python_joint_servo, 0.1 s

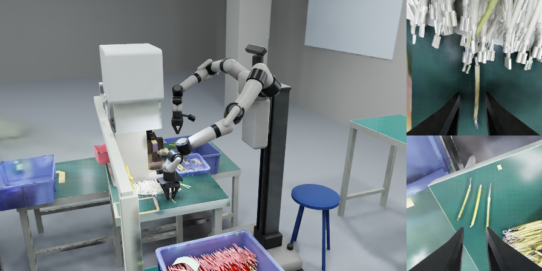R joints -36 80 -47 -111 -43 -44 -57, 357 -300 89, 0 -1 -100, 33 94 -1, 23. L joints -44 18 -22 -38 -47 5 -72, 562 327 12, 0 0 -100, -98 -18 0, 25. Camera 881 1718 824, -30 -89 -34, -95 32 0
right.servo_j([-0.632, 1.392, -0.827, -1.931, -0.748, -0.772, -0.987])
right.gripper.move(0.023)
left.servo_j([-0.764, 0.307, -0.379, -0.664, -0.823, 0.087, -1.255])
left.gripper.move(0.025)

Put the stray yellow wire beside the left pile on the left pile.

right.gripper.move(0.024)
left.servo_j([-0.761, 0.305, -0.372, -0.664, -0.830, 0.086, -1.255])
left.gripper.move(0.000)
